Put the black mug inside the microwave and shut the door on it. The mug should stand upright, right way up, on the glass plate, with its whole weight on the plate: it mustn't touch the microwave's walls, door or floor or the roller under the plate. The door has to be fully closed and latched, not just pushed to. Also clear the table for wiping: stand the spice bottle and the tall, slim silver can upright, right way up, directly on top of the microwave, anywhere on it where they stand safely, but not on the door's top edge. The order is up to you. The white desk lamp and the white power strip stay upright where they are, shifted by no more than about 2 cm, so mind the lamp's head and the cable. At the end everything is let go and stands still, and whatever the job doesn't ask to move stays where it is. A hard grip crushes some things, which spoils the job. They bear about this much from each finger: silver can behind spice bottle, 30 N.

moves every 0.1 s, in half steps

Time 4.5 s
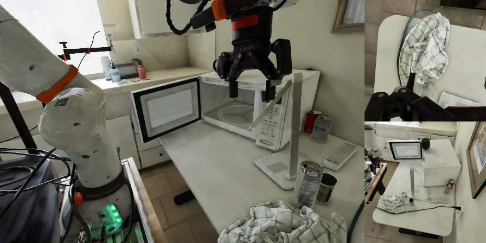C525 R531535342499598480447516583088e412456342

R517520504503506495500
R532538509508512488500
R563572518514524478500
R584600522519532472500
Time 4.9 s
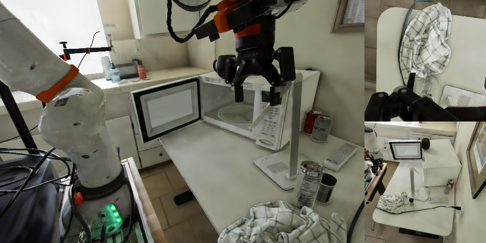C525 R536540344505599484452517586088e415455342

R600624526524540468500
R609638527526544464500
R616642527527548463500
R619644527527548463500
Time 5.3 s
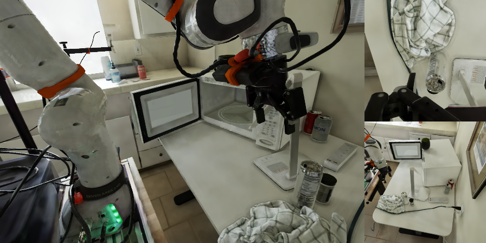C525 R552559349522597494473512596088e427453345

R614634523525546466500
R609628520524544468500
R591604515519536474500
R577584511514530478500
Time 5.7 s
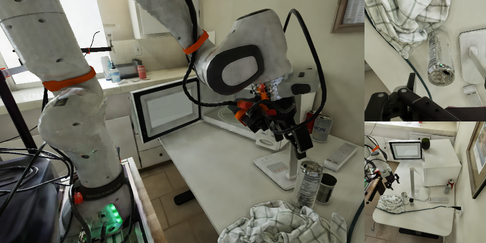C525 R566577352536593499493503600088e446453350

R550550507510520485500
R534520506506512492500
R524500504503506495500
R519490503503504495500
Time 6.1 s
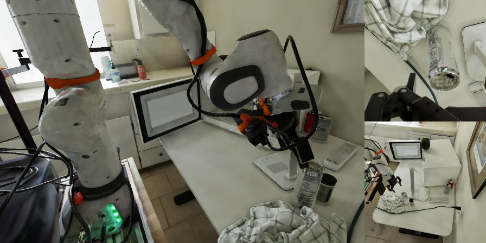C525 R569583352539592499499501600088e454455352

R515490503503504495500
R512492503
R508496503
R507498500
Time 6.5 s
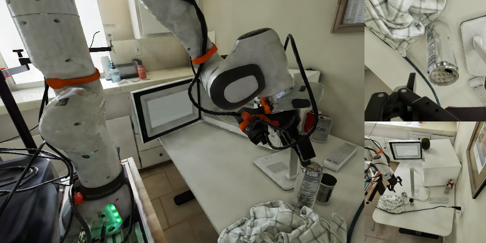C525 R571581353541591500500500600088e454455352

R504500498
hold
hold
hold
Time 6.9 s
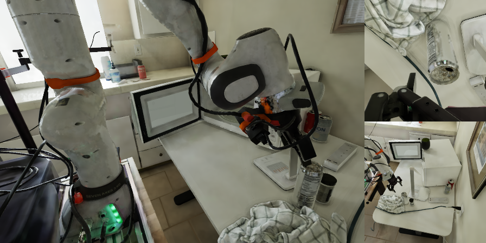C525 R571581353541591500501500600088e455455352

hold
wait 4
R516516501
R535532502
R551554503
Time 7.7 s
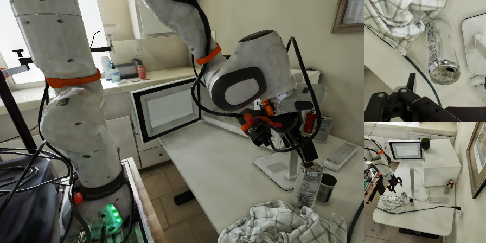C525 R573583353541591501501499600088e458456353

R561574502
R560586504
R556592499
R549586494
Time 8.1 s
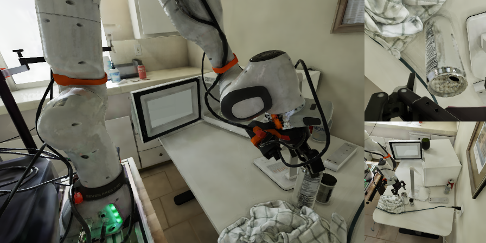C525 R580594354541591500500500600088e471461357

R543576493
R532548495
R521524497
R514506500
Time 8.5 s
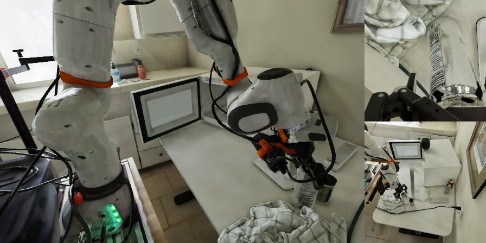C525 R584603353540592499500501600088e480466357

R509496501
R504492501
R502494501
R500496500
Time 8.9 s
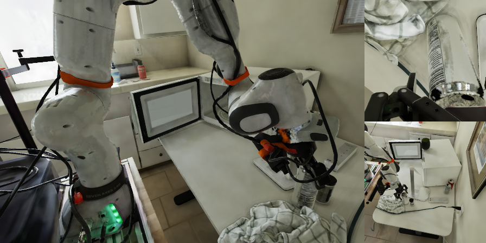C525 R585602353541591500500500600088e480467357

R498496499
R498496499
R497496501
R499496502
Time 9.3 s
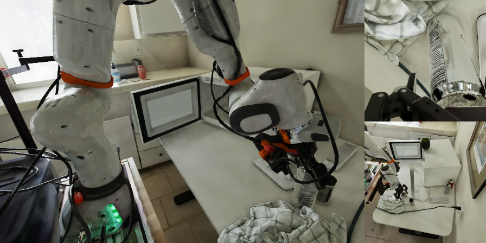C525 R585602353541591500500500600088e480467356

R499496502
R497496501
R497496501
R497496501
hold
R496500499
R494502501
